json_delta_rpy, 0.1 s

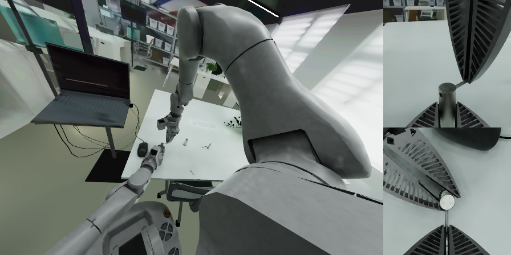R 475 -316 72, 0 0 -100, 100 -4 0, 3. L 475 -273 28, 68 -64 -36, -69 -73 0, 19. Base. Head -38 45. Camera 51 -15 659, 53 -59 -61, -53 -79 31

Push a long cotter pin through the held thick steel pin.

{"right": {"position": {"x": 0.1, "y": 1.3, "z": -0.2}, "grip": 0.00}, "left": {"grip": 0.00}}
